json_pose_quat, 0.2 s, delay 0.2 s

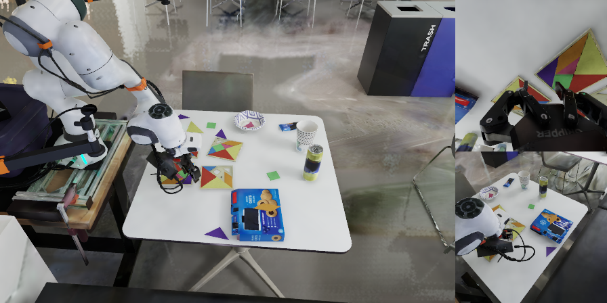R 438 -102 35, 18 17 -97, -73 68 -1, 61. Camera 650 -979 920, -6 76 -65, 100 8 0
{"arm": {"position": [0.438, -0.102, 0.035], "rotation": [0.118, -0.398, 0.909, 0.044], "gripper": 0.061}}

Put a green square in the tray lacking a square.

{"arm": {"position": [0.553, -0.080, 0.050], "rotation": [0.069, -0.327, 0.942, 0.038]}}
